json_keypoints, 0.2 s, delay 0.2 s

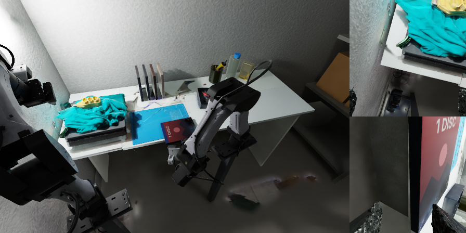R 93 -101 25, 79 -26 -56, 53 -17 83, 47. L 275 357 314, 48 1 -88, 1 -100 -1, 94. Camera -275 158 669, 62 -33 -72, -47 -88 0
{"right": {"points": [-1.7, -70.1, 92.6, 74.9, -95.0, -2.5, 110.7, -106.7, 53.1]}, "left": {"points": [217.8, 356.0, 419.6, 275.8, 300.3, 313.9, 274.7, 414.3, 314.7]}}

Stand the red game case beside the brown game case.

{"right": {"points": [6.7, -66.7, 83.1, 90.8, -87.4, -6.5, 123.9, -95.4, 51.8]}, "left": {"points": [217.7, 356.0, 419.8, 275.6, 300.2, 314.1, 274.6, 414.2, 314.8]}}
